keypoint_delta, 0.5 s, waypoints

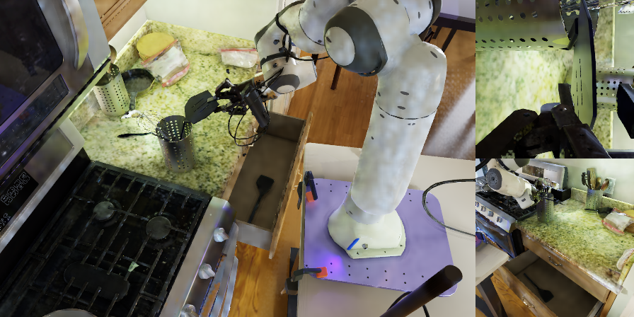R -78 843 857, -87 49 6, -47 -86 18, 38. Camera 1079, 0 80 60, 100 0 0

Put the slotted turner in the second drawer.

R490508505499497501502505500
